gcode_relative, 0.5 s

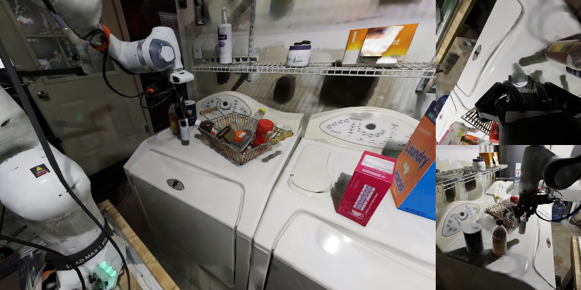R 468 137 130, 5 -7 -100, 70 71 -2, 41. Camera 44 -447 423, 63 58 -51, 66 -75 -4

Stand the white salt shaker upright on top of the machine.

G91 G1 X0.0 Y0.1 Z-21.8 A0.1 B0.0 C0.0 S1.2
